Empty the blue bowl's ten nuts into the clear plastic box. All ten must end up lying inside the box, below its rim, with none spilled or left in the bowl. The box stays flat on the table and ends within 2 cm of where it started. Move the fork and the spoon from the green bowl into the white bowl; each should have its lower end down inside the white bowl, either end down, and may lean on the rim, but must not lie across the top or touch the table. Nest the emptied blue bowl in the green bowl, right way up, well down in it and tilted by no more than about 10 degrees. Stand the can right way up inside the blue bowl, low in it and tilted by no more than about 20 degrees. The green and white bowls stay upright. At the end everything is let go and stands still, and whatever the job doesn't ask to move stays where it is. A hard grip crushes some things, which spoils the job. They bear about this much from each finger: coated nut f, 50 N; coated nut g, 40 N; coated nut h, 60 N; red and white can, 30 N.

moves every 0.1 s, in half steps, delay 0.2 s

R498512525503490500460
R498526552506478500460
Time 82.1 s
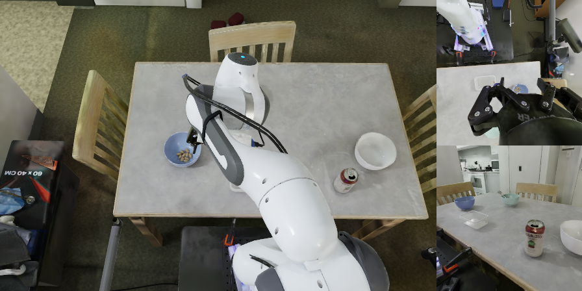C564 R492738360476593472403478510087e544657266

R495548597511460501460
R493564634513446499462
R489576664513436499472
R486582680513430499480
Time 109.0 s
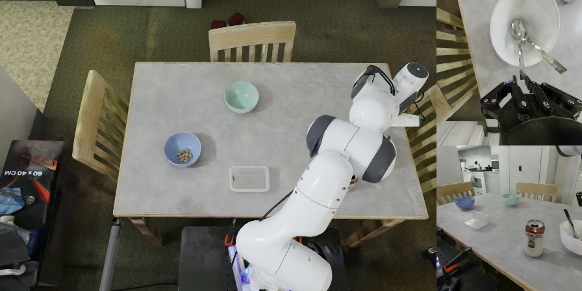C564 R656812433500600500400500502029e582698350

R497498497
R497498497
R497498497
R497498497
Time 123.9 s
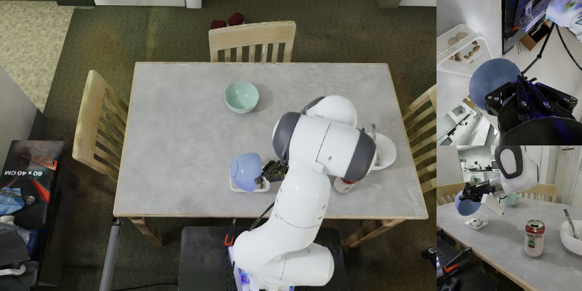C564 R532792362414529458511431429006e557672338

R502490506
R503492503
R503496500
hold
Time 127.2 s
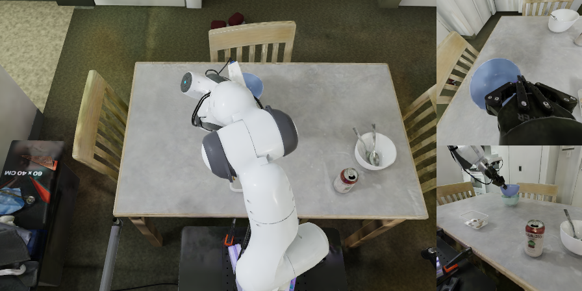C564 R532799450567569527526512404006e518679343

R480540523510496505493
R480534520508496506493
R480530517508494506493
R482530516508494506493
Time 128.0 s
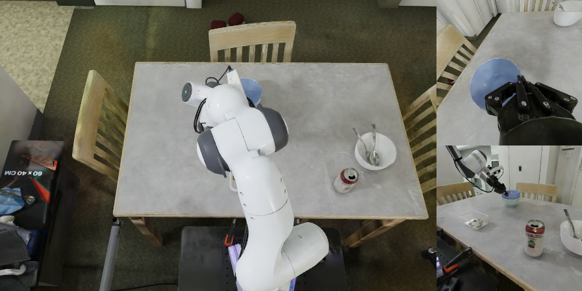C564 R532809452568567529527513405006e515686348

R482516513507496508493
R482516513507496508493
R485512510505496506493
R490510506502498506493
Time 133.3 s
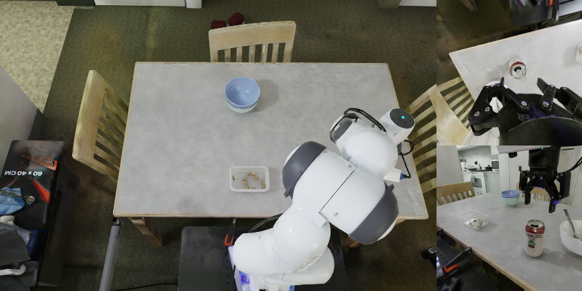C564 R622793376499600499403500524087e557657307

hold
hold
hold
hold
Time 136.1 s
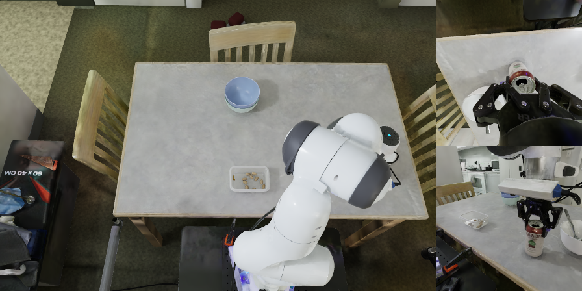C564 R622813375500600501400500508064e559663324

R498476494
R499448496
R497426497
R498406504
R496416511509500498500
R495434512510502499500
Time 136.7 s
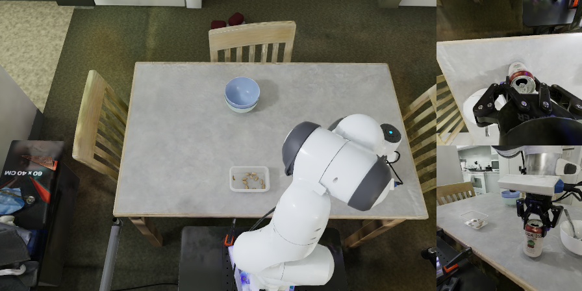C564 R622811372500600496400500507064e559662322

R492456509510502499500
R491472505507502499500
R491480505
R491480505
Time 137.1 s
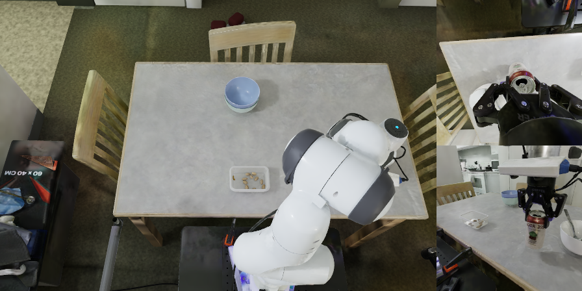C564 R623804373499600498400499507064e558660316

R492480507
R495484504
R498490501
R500496500
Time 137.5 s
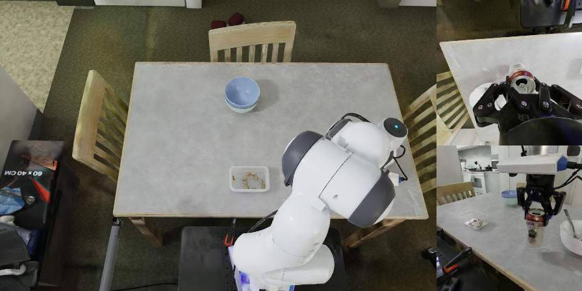C564 R622802374500600499400500508064e558659314

hold
R504504502
R505504503
R505504503
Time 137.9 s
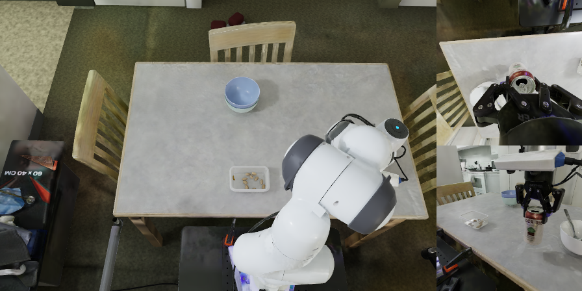C564 R621801374499600501400499508064e557658312

R505504503
R504504502
R504506502
R503506500
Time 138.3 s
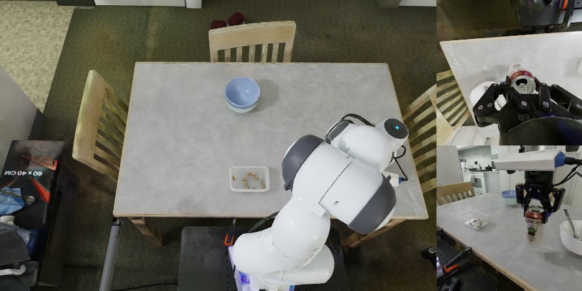C564 R621800374500600501400500508064e557658312

R503506500
R503504500
hold
hold
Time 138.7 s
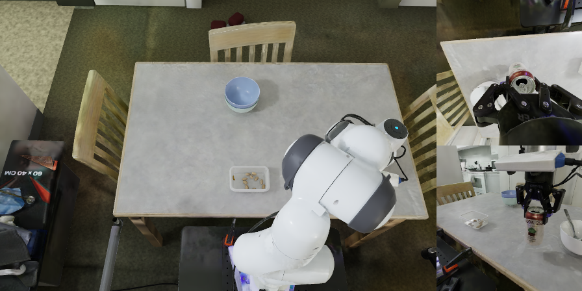C564 R622801374500600501400500508064e557658312

hold
R501498504
R501498504
R501498504
R501498504
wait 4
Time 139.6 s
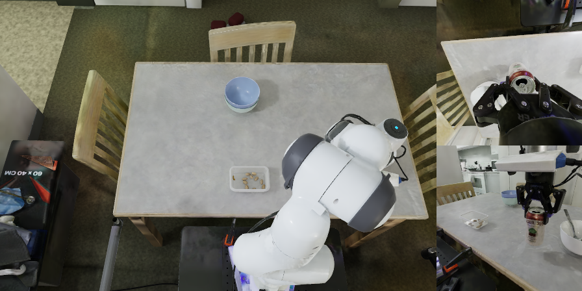C564 R622801374500600501400500508064e557658313

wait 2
R485482513
R470464526
R435456560
R402450586
R376454607
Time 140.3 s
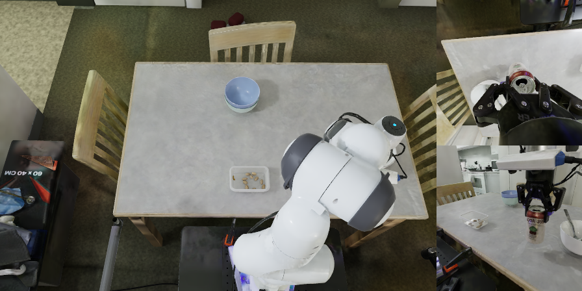C564 R621800377501600501400501508064e557658313

R365462613
R367468612
R373472609
R378476610
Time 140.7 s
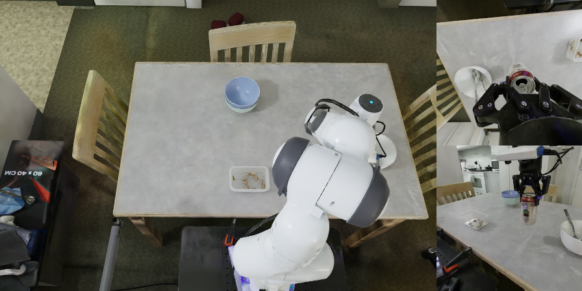C564 R603795394501600502400500508064e553658313

R384480613
R383484616494500500500
R383486619494500500500
R383486621493500501500
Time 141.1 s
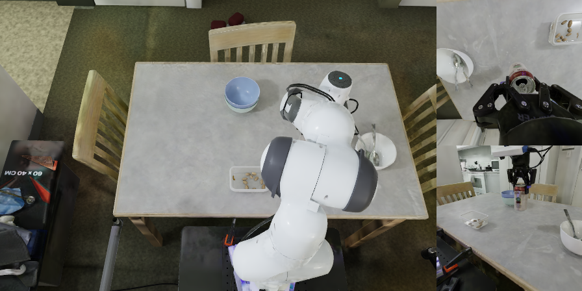C564 R583790412500600503400500507064e548659317

R383486624493502501500
R384486629494502502500
R384488629
R385488630
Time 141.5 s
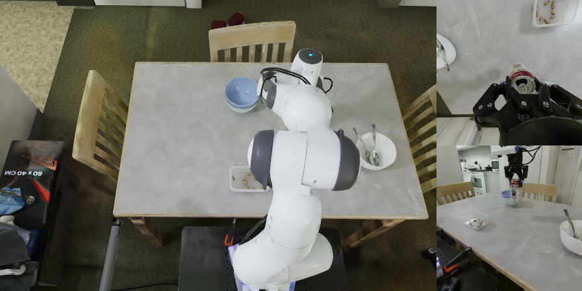C564 R563787430500600502400500507064e543663326

R384488631
R384488634
R382488636
R390504632
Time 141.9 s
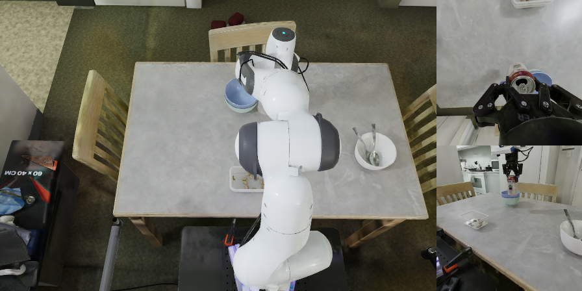C564 R544785448500600502400499507064e537670337

R397520625
R432558595
R462590566
R490600538
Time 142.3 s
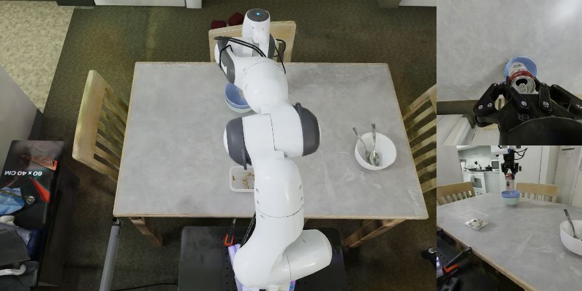C564 R526785465499600502400499507064e531681348

R504592520
R509566516
R508544515
R508528512
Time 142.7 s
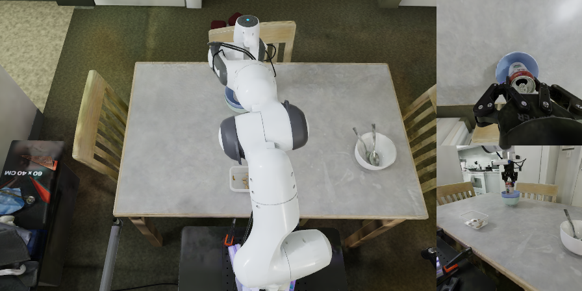C564 R522800469501600499400501507064e528691356

R506520510
R505512509
R505506509
R505506509
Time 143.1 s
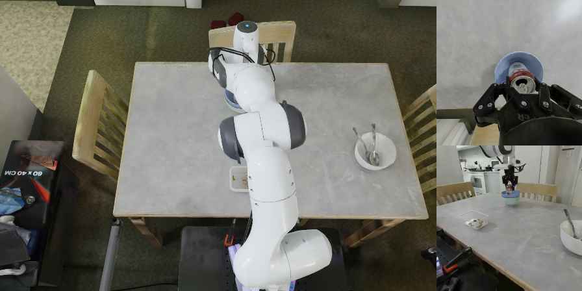C564 R523805469501600499400501508064e528694358

R505506509
R505506509
R505506509
R505506506
R504506505
R503506503
R501506502
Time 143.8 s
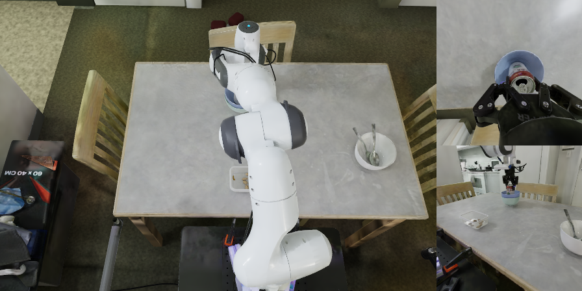C564 R523805470500600500400500509064e528694358

R501506502
R501506502
R500504500
R500504500
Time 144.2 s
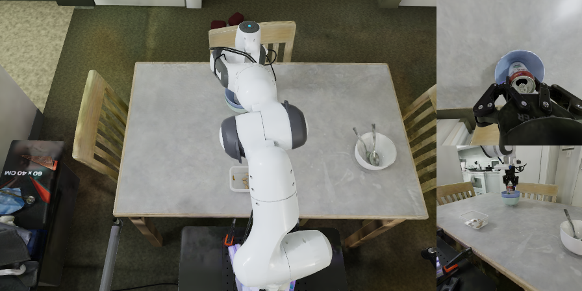C564 R523805470500600500400500508064e528694358

R500504500
R500504500
R500504500
R500504500
R500504500
R500504500499500498523
R500504500499500498524
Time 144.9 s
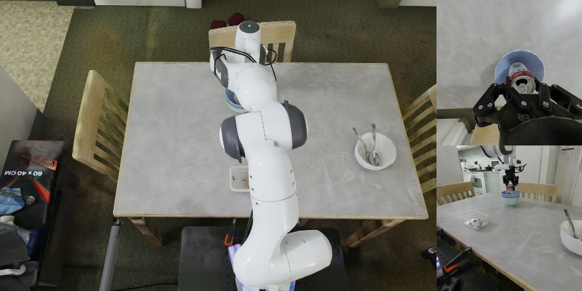C564 R523805470500600500400500508064e528694358

R500502500502500499521
R498492501502500499512
R498480501
R499478498
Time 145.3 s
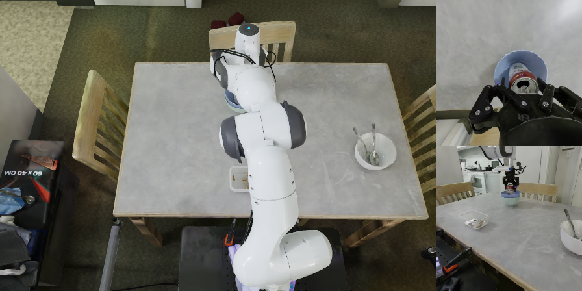C564 R523808470500600500400500508086e528696359

R499482496
R499486490
R501490489
R501494486
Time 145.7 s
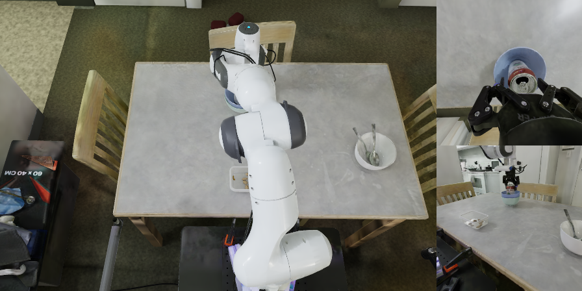C564 R523807472500600502400500507088e528696359

R502498485
R502500487
R504478489
R503456492
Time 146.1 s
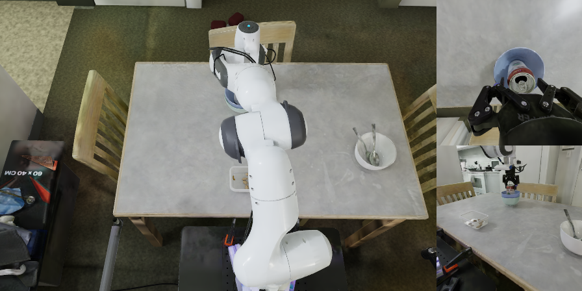C564 R523805471500600501400500507088e528695359

R505416496
R505386496
R506370498
R506366500
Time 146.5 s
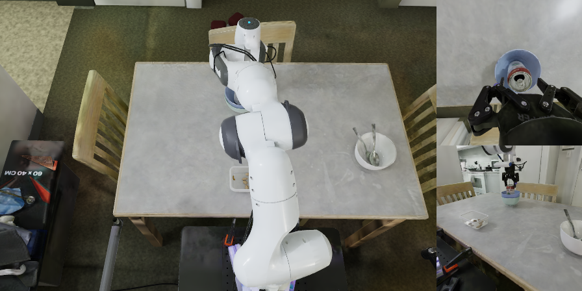C564 R522799470499600500400499507088e529692357

R505388503
R505412506
R505452509
R505482512
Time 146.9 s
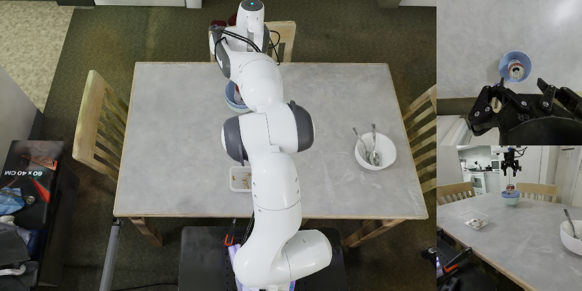C564 R523780469498600500400498506088e530685352

R505500512
R505506514
R503506513
R502506514
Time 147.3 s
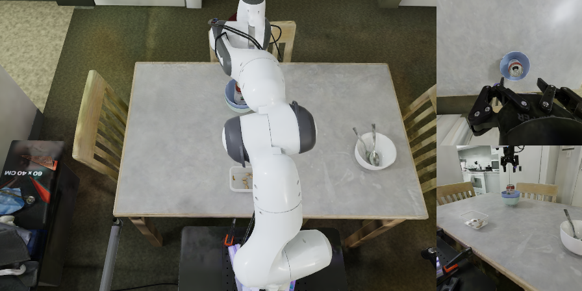C564 R523775469499600500400499507088e530683351

R501504513
R499502508
R501500504
hold
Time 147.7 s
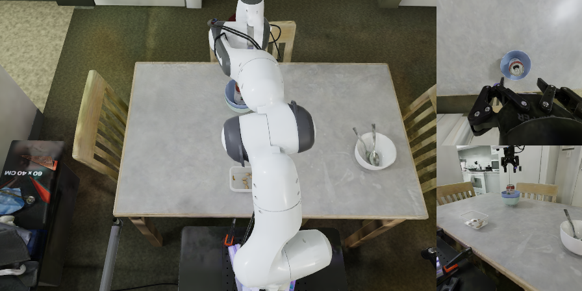C564 R523776470500600500400500508088e530684351

hold
hold
hold
hold
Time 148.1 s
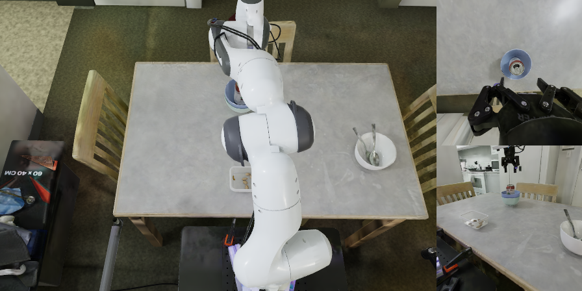C564 R523776471501600500400501508088e530685352

hold
hold
hold
hold
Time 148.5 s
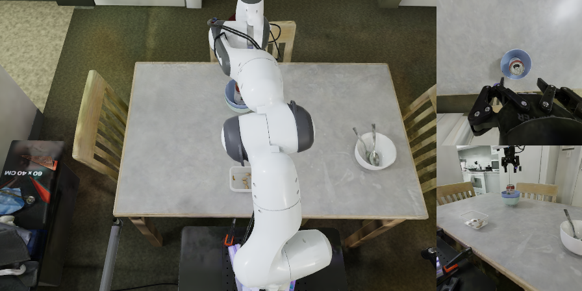C564 R523776471501600500400501508088e530685352

hold
hold
hold
hold
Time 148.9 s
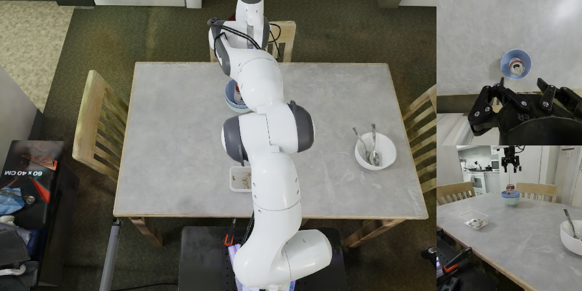C564 R523776471501600500400501508088e530685352

hold
hold
hold
hold
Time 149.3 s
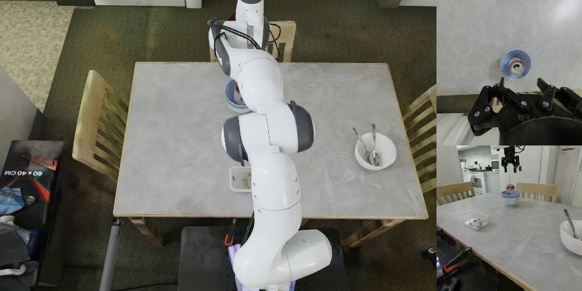C564 R523776471501600500400501508088e530685352

done
